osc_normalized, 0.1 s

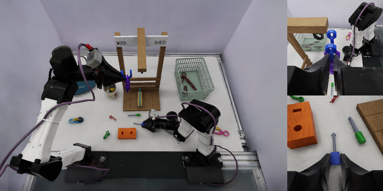R 197 1 20, 23 94 -25, 97 -23 0, 17. L 214 88 451, 10 -99 -2, -99 -10 -4, 6. Camera -165 14 956, 51 -1 -86, 0 -100 1

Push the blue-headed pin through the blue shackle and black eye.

[-0.002, -0.003, -0.003, -0.005, 0.001, 0.003, 1.00, 0.011, -0.060, -0.055, 0.009, 0.027, -0.046, 1.00]
